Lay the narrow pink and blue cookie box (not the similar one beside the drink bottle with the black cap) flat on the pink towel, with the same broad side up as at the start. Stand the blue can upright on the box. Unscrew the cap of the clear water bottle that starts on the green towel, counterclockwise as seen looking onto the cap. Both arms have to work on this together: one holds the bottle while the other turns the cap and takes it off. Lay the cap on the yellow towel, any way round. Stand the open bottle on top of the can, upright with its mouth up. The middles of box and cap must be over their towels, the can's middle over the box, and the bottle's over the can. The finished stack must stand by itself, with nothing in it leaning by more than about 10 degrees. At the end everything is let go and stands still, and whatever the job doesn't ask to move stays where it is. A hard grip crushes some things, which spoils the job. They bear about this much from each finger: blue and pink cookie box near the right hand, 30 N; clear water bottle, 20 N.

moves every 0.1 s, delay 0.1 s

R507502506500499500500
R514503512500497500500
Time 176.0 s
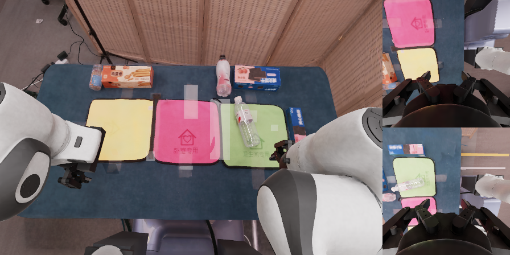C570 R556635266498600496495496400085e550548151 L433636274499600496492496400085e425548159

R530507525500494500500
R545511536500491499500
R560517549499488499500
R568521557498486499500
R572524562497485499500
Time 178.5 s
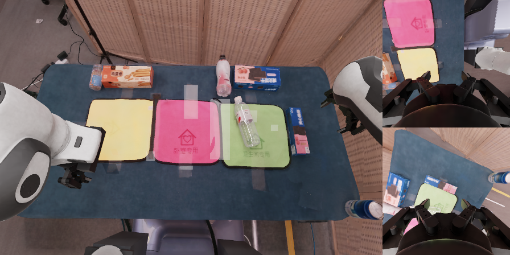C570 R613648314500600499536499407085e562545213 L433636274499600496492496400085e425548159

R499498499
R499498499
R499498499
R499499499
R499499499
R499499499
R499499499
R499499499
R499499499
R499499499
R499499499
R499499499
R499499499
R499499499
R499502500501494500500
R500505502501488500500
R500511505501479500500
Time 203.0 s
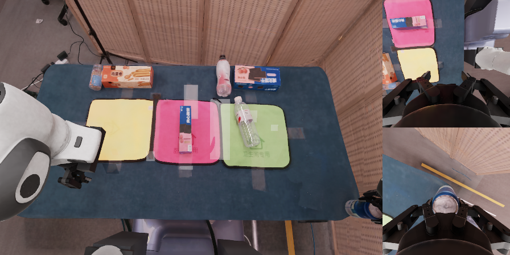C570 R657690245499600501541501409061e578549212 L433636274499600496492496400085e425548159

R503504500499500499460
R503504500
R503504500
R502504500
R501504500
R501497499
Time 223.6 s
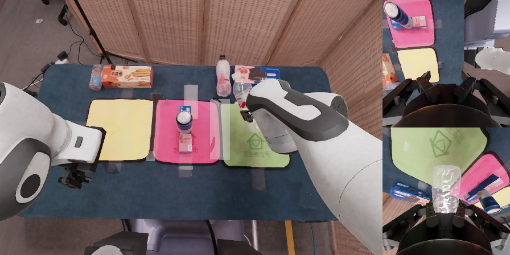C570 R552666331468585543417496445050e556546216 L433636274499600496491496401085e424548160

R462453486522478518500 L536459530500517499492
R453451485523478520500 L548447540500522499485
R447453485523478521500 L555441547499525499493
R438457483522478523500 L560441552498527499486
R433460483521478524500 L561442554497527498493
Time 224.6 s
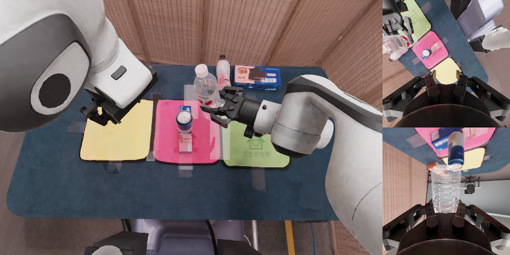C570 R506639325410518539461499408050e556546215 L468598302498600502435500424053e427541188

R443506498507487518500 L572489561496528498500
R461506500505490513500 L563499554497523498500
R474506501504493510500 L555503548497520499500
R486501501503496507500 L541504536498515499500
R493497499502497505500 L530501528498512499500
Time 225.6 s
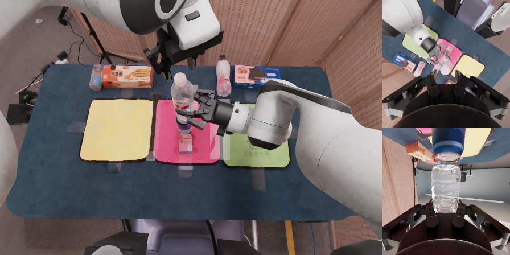C570 R491644326404501529471500404050e560553229 L492598323500600500414500450052e438544217

R498495496 L506497504
R499497497 L505498505
R501498497 L504500505
R501499498 L502501504
R502499498 L500501503
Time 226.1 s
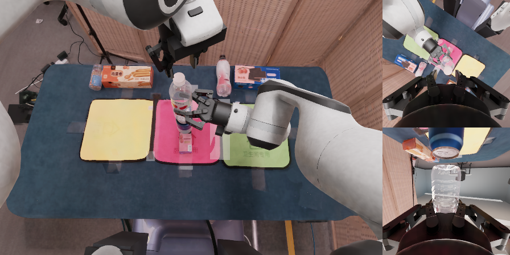C570 R489643325404500528472500404050e560553229 L494597323500600500413500451052e438545218

R502499498 L499500501
R502499498
R501499497 L498499499
R500500497 L498499499
R500501497 L499500498
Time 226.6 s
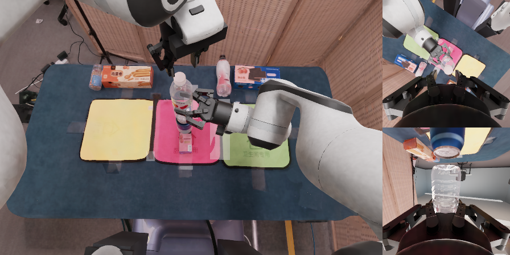C570 R490642326404500528472500404050e560553229 L494598324500600499413500451052e439545219

R500501497 L499500498
R500501497 L499500498
R500501498 L499500498
L499500498
L499500498
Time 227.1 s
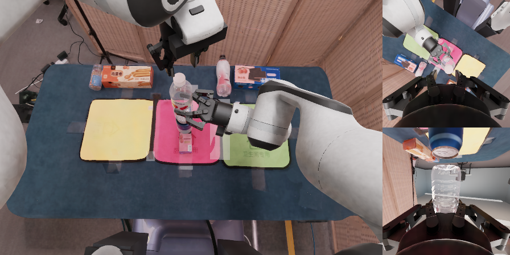C570 R490643325404500528472500404050e560553229 L494598324500600500413500451052e439545219

L499500498
L499500498
L499500498
L499500498
L499500498
L496509497
L494519496
L493527497
L493532499
L494529500
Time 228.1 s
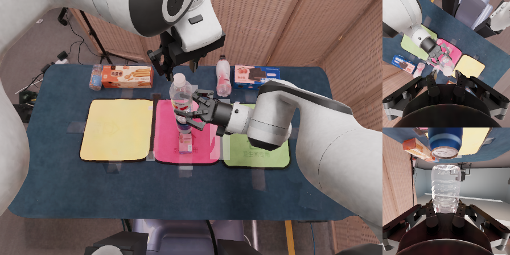C570 R490643325404500528472500404050e560553229 L493602323499600498413498452052e439545218

L494524501
L495515502
L495508503
L496503504
L496501505
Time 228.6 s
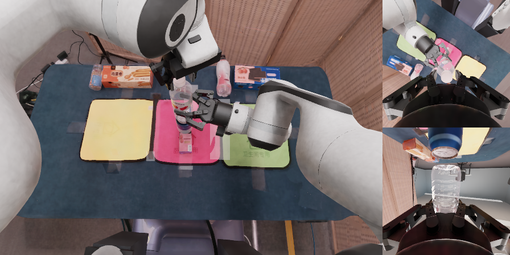C570 R490643325404500528472500404050e560553229 L493610322499600498413498452052e438544217

L496500505
L496500505
L497500505502500499460
L497500504501500499460
L498501502501500499460
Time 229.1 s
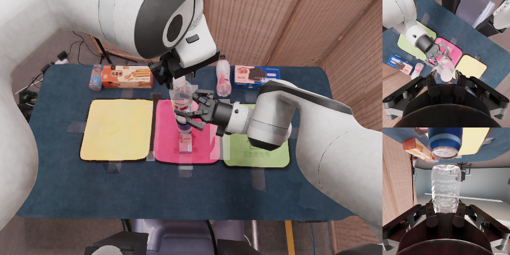C570 R490643325404500528472500404050e560553229 L492609323499600499413499451037e438544216

L499501502501500499464
L500501501500500499470
L500501501500500499470
L500501501500500499470
hold
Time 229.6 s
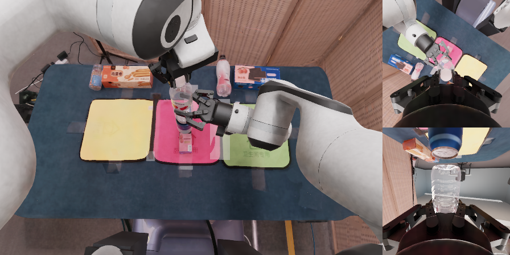C570 R490643325404500528472500404050e560553229 L492609323499600500413499452030e438544216

hold
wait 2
L501500500500493500490
L501500500500487500490
L501500500500472500490
L501500500500459500490
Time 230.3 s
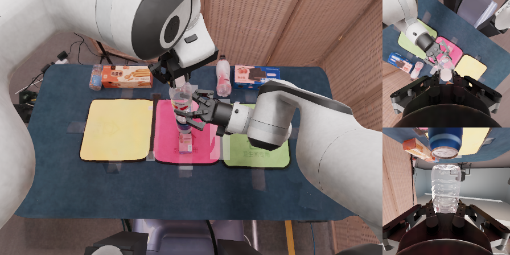C570 R490643325404500528472500404050e560553229 L491609323499600500416500446030e437544216

L501499500500444500490
L502498500500434499490
L502498500500428499490
L502497500500425499490
L502496500500424499490
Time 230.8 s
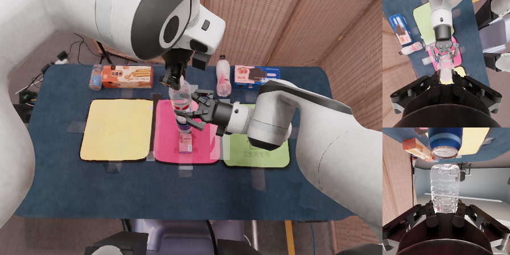C570 R490642325404500527473500404050e560553229 L491609323499600500473500404030e437544216

L503496500500424499490
L504495499500424499490
L504494499500424499490
L504493499499424499490
L504494498499424500490
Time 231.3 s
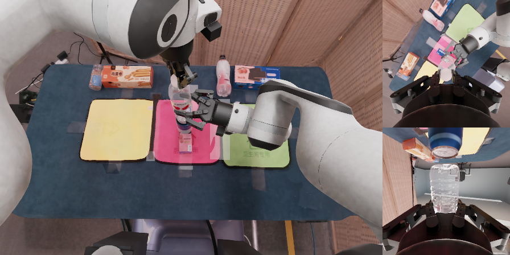C570 R490642325404500527473500404050e560553229 L491608323500600501572501431030e437544215

L505495498499424500490
L507496497498424499490
L507496497498424499490
L507496497498424499490
L508496497498429500490
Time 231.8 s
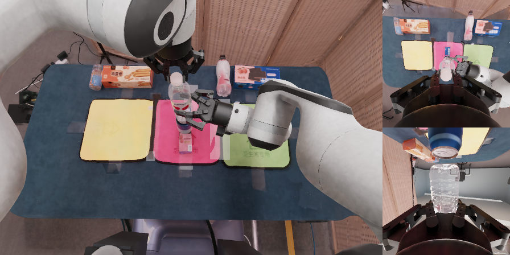C570 R490642325404500527473500404050e560553229 L490608324500600502599500512030e437544215

L508495497498434500490
L508495497498444500490
L508495497498451500490
L507486497498459500490
L507477497498465500490
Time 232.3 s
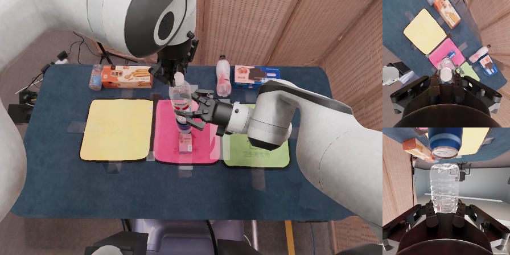C570 R490642325404500527473500404050e560553229 L490607324500600502563499578030e437544215

L507471497498473500490
L508469497498479500490
L508476497498486500490
L508485497497491500490
L508492496497495500490
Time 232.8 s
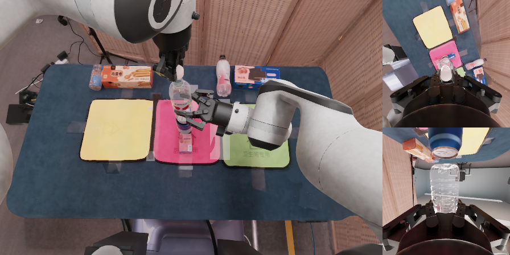C570 R490642325404500527473500404050e560553229 L490600324500600503539498592030e437544215

L508495496497496501490
L508495496497496501490
L508495496497496501490
L508496498498498500490
L507497502
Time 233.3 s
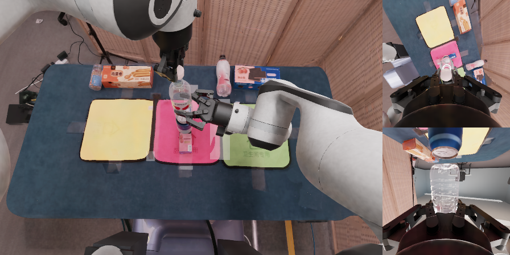C570 R490642325404500527473500404050e560553229 L491599323500600501536499593030e437544215

L504500504
L502502504
L501502503
hold
hold
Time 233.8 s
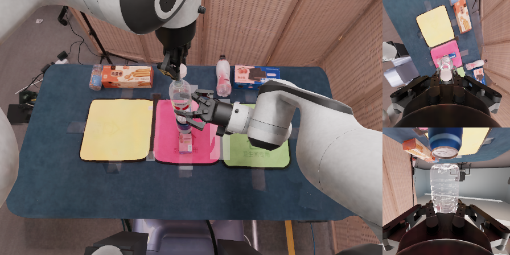C570 R490642325404500527473500404050e560553229 L492599324500600500536500593030e438544217

L500498498
L500498498
L499499498
L499500498
L499500498
L499500498
L499500498
L499500498
L499500498
L499500498
L499500498
L499500498
R500502500 L490500498
R500503500500500501500 L481500497
R501504499 L460501497
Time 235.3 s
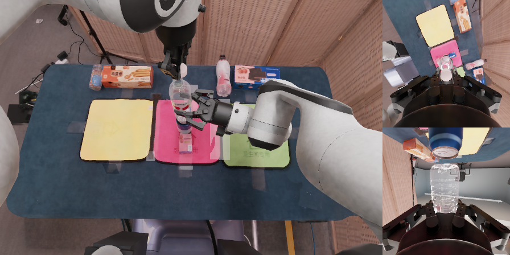C570 R490642325404500528472500404050e560553229 L492598324500600500536500593030e438544216

R501506499500500502500 L441501497
R501506499 L423502497
R501506499500500503500 L414503496
R502505500500500503500 L413512495
R503505500500500503500 L416520495
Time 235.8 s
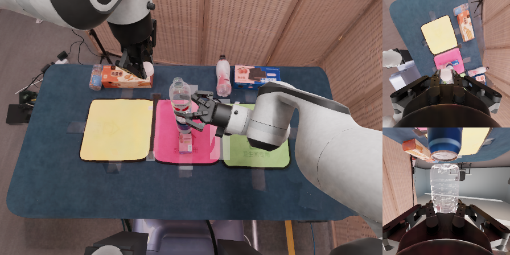C570 R490644324404499528472500404050e561553230 L468598324499600499535501594030e433542211

R503504501 L425537496
R503504501 L432550497
R502503501 L447566498
R502502501500500502500 L458577498
R502501502 L472584498
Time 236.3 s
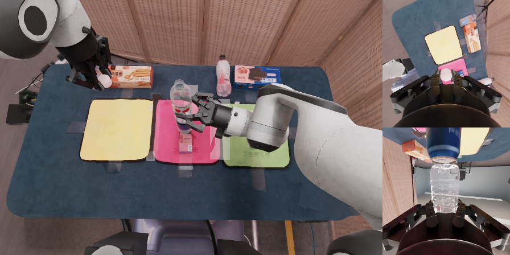C570 R490646324404498528472499404050e561555231 L439616322501600498534501594030e427541205

R502501502 L481587498
R502501502 L487588500
R502501502 L489589503
R502502502 L489590506
R501502502 L488591507
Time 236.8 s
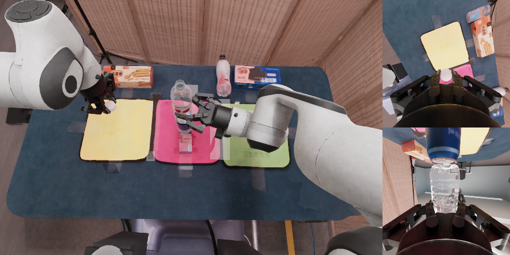C570 R490646324404497528472499404050e562555232 L435644320501600499534500594030e427542208

R501502501 L488591508
L489592509
R500501500 L491590509
L493588509
R500501500 L495579509
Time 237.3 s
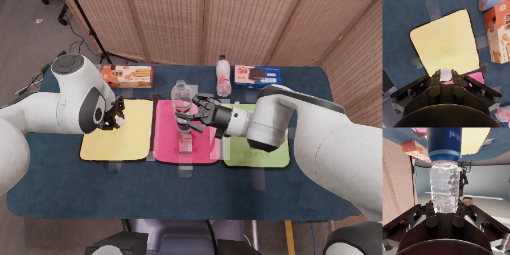C570 R490647325404496528472499404050e562556233 L432676320500600499534500594030e429546223

L496570509
R500502500 L497555509
L499544509
L500531510
L501524512
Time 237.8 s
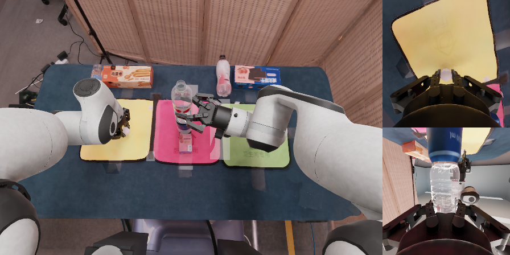C570 R490648325404496528472499404050e562556233 L430699319500600499534501594030e432553238

L501520513
L501519513
L501516513
L501514512
L501511512
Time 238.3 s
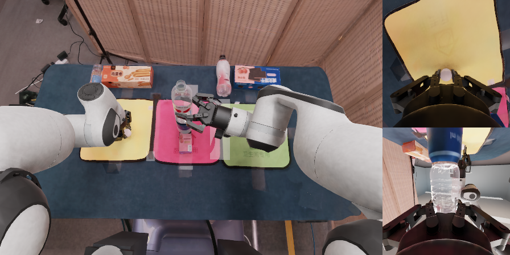C570 R490648325404496528472499404050e562556233 L430702319500600499534501594030e432555241

L501510512
L501509512
L501509512
L500509510
L500507507
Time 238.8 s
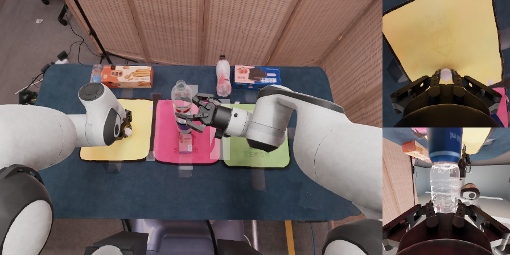C570 R490648325404496528472499404050e562556233 L431704320500600500535500594030e432556243

L500505504
hold
hold
hold
hold
R501500499500499500506 L500499499500499500521
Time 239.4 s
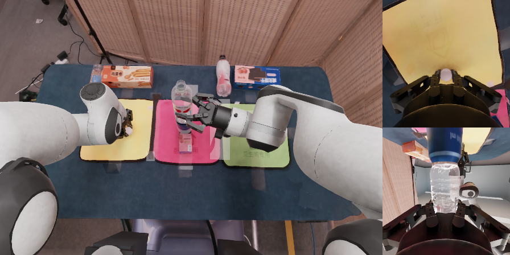C570 R490648325404496528472499404050e562556233 L431705322500600500536500593030e432558245

R501500499500499500506 L500499499500499500521
R501500499500499500506 L500499499500500500521
L500499499500500500515
hold
hold
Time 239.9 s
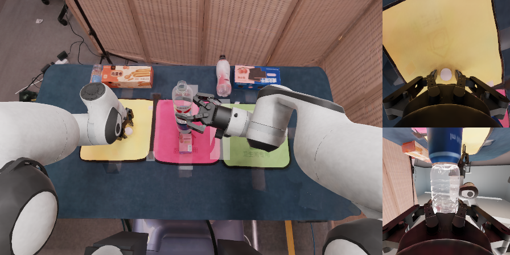C570 R490648324404496527473499404056e562556234 L431705322500600500536500593051e432558245

hold
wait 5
R500500500500500500529
R500500500500500500529
R500500500500500500529
R500500500500500500517
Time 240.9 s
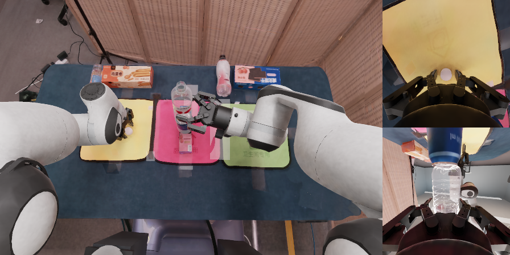C570 R491648324404496527473499404075e563556234 L431705322500600500536500593051e432558245

hold
hold
hold
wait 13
R508501498 L500491499
R517501495 L500482499
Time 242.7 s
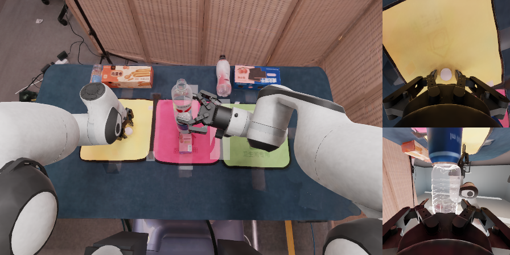C570 R491648324404496527473499404085e563556233 L431705322500600500536500593051e432557243

R530501492 L500464499499500500509
R539501488 L500448498499500501509
R548501484 L499436497499500501522
R552501481 L498431496499500502514
R549500480 L497438494499500502521
